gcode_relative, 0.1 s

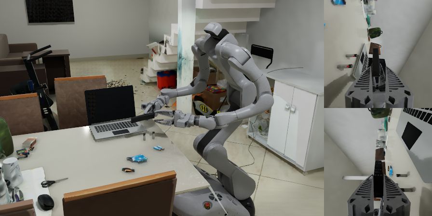R 465 -20 138, 62 79 0, 0 -1 -100, 34. L 411 34 149, 82 -57 2, -4 -3 100, 48. Camera 972 1692 843, -32 -88 -34, -94 34 0

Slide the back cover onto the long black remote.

T1 G91 G1 X2.1 Y-3.2 Z-0.6 A-1.1 B-0.1 C-0.1 S0.0
T2 G91 G1 X-6.7 Y4.8 Z1.6 A0.0 B0.0 C0.0 S50.1
